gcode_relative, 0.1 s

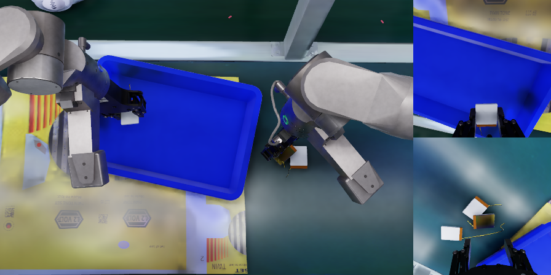R 317 -137 67, 0 3 -100, -64 76 3, 53. L 360 126 87, -1 -22 -98, -6 97 -22, 31. Camera 153 -5 854, 21 0 -98, 1 -100 0

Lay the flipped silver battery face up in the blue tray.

T1 G91 G1 X-0.6 Y-0.9 Z-1.8 A-0.4 B0.0 C-0.2 S53.2
T2 G91 G1 X3.0 Y3.6 Z-16.7 A3.0 B-0.7 C-4.2 S19.5
